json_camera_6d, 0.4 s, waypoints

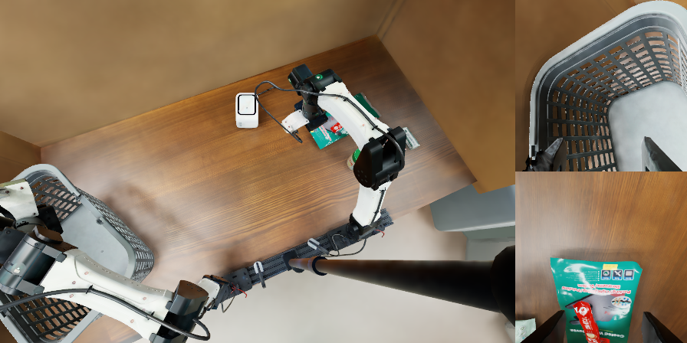R 182 -173 885, 12 19 97, -51 -83 23, 52. L -513 107 550, -72 -12 68, 68 -30 67, 45. Camera 936, 0 -32 -95
{"right": {"position": [0.182, -0.173, 0.885], "rotation": [-0.849, 0.529, 0.006, -0.514, -0.827, 0.226], "gripper": 0.052}, "left": {"position": [-0.513, 0.107, 0.550], "rotation": [-0.130, -0.946, -0.297, 0.681, -0.303, 0.666], "gripper": 0.045}}

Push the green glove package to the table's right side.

{"done": true}
